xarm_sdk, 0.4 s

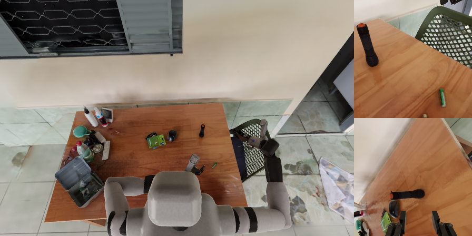R 509 -346 200, 67 47 -58, -29 -55 -78, 39. L 355 -121 70, 62 -54 -58, -65 -76 2, 49. Camera -98 1 1250, 57 0 -82, -2 -100 -2
right.set_servo_cartesian([508.5, -346.3, 200.2, -126.7, -13.5, -45.3])
right.set_gripper_position(474)
left.set_servo_cartesian([355.1, -120.7, 70.3, 178.2, -54.9, -38.8])
left.set_gripper_position(591)

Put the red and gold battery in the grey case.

right.set_servo_cartesian([508.5, -346.4, 199.9, -126.7, -13.5, -45.3])
right.set_gripper_position(485)
left.set_servo_cartesian([308.2, -102.0, 63.7, 179.8, -50.0, -42.4])
left.set_gripper_position(604)
